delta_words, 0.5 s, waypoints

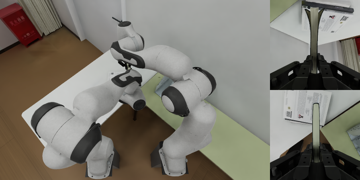R -41 814 656, 3 100 -7, 98 -1 20, 11. L -23 879 578, -17 57 81, -98 0 -20, 10. Camera 1154, 1 86 50, 100 -1 0

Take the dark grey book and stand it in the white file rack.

R down 3 away 5 tipaway 0 close 10 L right 1 down 1 tipaway 0 open 36
